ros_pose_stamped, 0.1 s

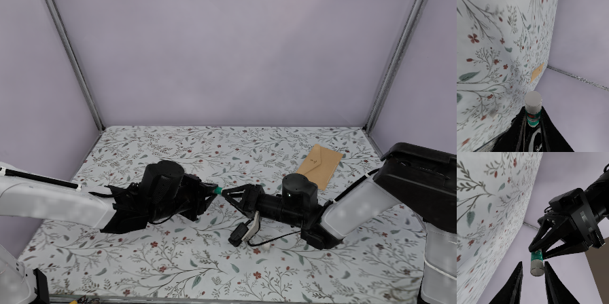R 258 8 129, 40 91 -12, -32 26 91, 32. L 273 50 135, 64 -63 -44, 48 -10 87, 18. Camera -175 -7 646, 76 2 -65, 2 -100 -2
right_pose: {position: {x: 0.2580, y: 0.0078, z: 0.1294}, orientation: {x: 0.003, y: 0.748, z: 0.609, w: 0.263}}
right_gripper: {position: 0.0317}
left_pose: {position: {x: 0.2730, y: 0.0502, z: 0.1350}, orientation: {x: 0.730, y: 0.430, z: 0.139, w: 0.513}}
left_gripper: {position: 0.0181}

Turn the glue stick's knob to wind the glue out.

right_pose: {position: {x: 0.2571, y: 0.0061, z: 0.1319}, orientation: {x: 0.003, y: 0.750, z: 0.607, w: 0.262}}
right_gripper: {position: 0.0113}
left_pose: {position: {x: 0.2732, y: 0.0510, z: 0.1328}, orientation: {x: 0.732, y: 0.430, z: 0.139, w: 0.509}}
left_gripper: {position: 0.0000}
